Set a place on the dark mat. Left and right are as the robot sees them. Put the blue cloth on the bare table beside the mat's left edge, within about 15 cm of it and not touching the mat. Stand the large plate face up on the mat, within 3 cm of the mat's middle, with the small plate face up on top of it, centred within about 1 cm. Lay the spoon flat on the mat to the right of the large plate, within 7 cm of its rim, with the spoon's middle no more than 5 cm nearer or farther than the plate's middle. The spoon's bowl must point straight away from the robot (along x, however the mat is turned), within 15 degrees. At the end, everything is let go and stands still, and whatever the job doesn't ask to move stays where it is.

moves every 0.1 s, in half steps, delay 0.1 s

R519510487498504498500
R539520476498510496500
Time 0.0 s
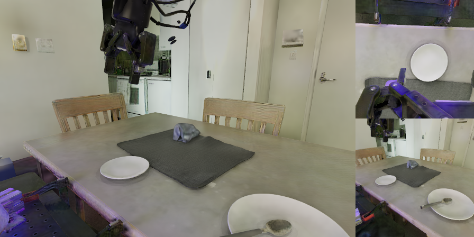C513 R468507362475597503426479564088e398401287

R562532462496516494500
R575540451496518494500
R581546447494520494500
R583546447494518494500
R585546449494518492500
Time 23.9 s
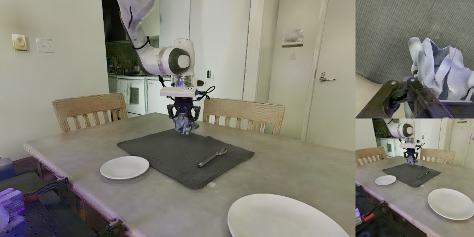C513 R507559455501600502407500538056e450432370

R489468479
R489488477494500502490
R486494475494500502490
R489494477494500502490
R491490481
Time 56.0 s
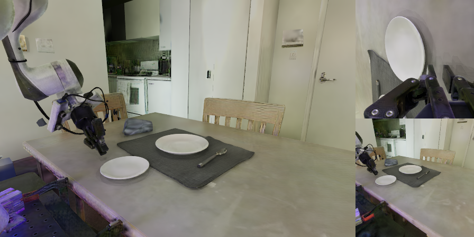C513 R441565402558565450451576542018e397422369

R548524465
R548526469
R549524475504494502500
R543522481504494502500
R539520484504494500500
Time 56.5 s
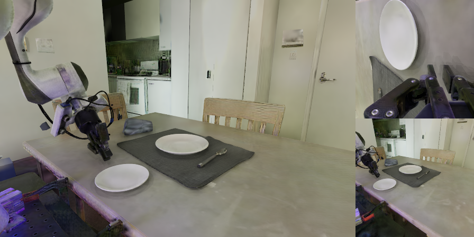C513 R447568396556564448451577542018e399422369

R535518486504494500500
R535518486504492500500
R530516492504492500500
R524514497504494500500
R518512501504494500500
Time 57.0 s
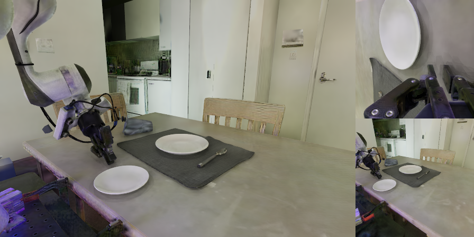C513 R450569393557564448451577542018e400421369

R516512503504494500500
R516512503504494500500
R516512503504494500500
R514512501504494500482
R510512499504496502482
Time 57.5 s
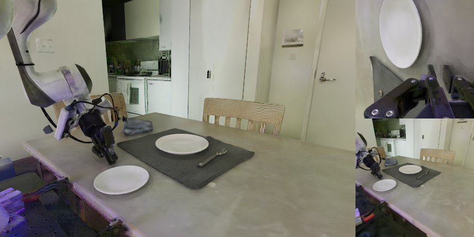C513 R452569394558565450451576542015e400422369

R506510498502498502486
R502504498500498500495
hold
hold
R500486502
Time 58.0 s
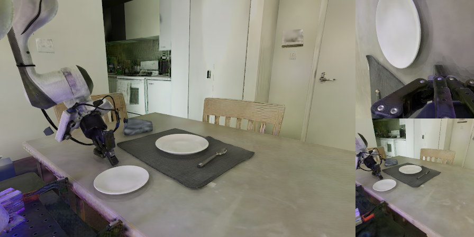C513 R452571393558566452449575542000e400421369

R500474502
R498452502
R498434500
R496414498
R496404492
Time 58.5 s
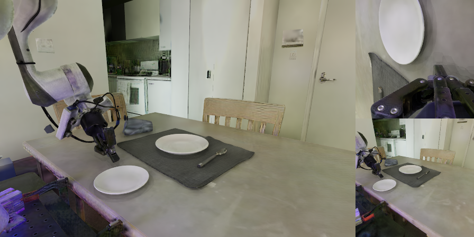C513 R453567394559566452450575543000e401419367

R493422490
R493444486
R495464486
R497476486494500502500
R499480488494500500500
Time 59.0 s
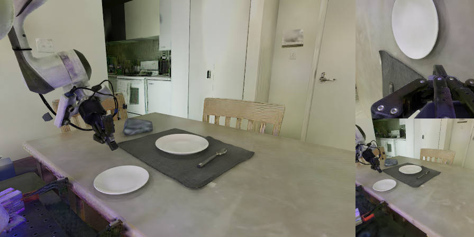C513 R452559395558567453450575544000e403414361

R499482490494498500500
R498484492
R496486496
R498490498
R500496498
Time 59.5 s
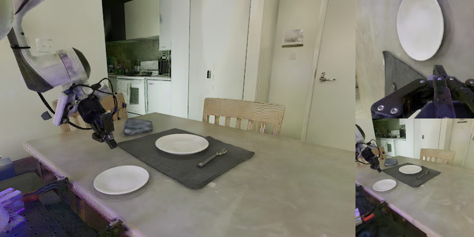C513 R452557393558565452450576542000e403413360

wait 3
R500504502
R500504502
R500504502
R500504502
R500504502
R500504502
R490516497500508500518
